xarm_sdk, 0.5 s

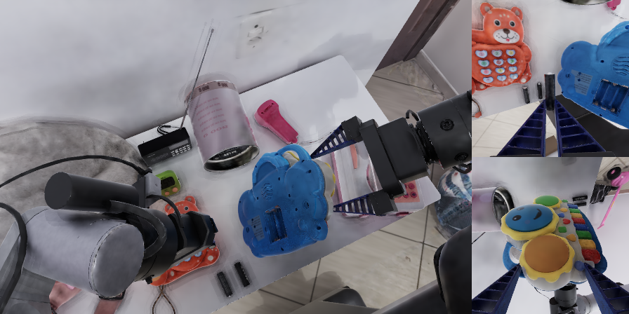R 275 2 225, 17 77 -61, -98 21 0, 88. L 278 211 153, 1 -42 -91, 1 -91 42, 13. Camera 186 199 746, 33 -15 -93, -42 -91 0
right.set_servo_cartesian([275.1, 2.3, 224.7, -179.9, 52.2, -102.0])
right.set_gripper_position(723)
left.set_servo_cartesian([277.8, 210.5, 153.3, 155.1, -0.2, 1.0])
left.set_gripper_position(108)

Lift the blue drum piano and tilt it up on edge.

right.set_servo_cartesian([271.4, -12.8, 183.8, -179.9, 50.4, -102.1])
right.set_gripper_position(385)
left.set_servo_cartesian([277.6, 210.5, 153.3, 155.1, -0.1, 0.9])
left.set_gripper_position(0)
